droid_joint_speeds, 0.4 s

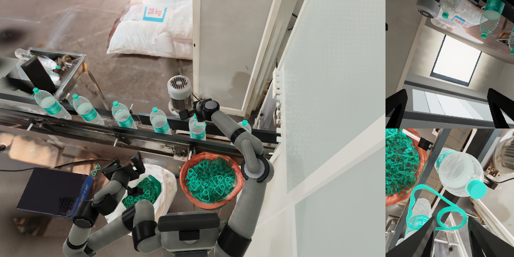R joints -117 28 -94 -74 33 16 -67, 513 -89 399, 24 2 -97, 94 24 24, 36. L joints 21 70 125 -141 35 -40 -92, 246 212 538, 92 -6 -38, -9 93 -36, 89. Camera -118 -10 1273, 54 -3 -84, -7 -100 -1

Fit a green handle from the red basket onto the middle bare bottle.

[0.05, -0.04, 0.03, 0.08, -0.04, -0.01, 0.11, 1.00, 0.00, 0.00, 0.00, 0.00, 0.00, 0.00, 0.00, 0.01]
